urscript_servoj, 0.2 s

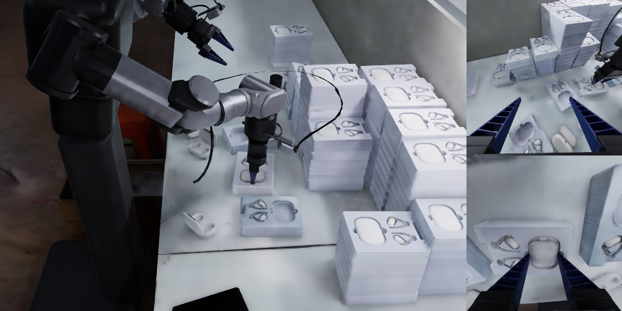R joints -66 -11 56 -47 -56 78 -36, 397 -32 38, 0 1 -100, -14 -99 -1, 57. L joints 24 35 27 -143 56 59 97, 343 312 269, 79 -23 -57, -28 -96 -1, 103. Camera 266 -1056 935, 5 78 -62, 100 -7 0
servoj([-1.1579, -0.1973, 0.9793, -0.8287, -0.9836, 1.3675, -0.6244]) # right
rq_move(115) # right
servoj([0.4244, 0.6147, 0.4694, -2.5000, 0.9737, 1.0347, 1.7016]) # left
rq_move(0) # left

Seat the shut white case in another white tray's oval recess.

servoj([-1.1571, -0.1975, 0.9813, -0.8336, -0.9796, 1.3686, -0.6137]) # right
rq_move(218) # right
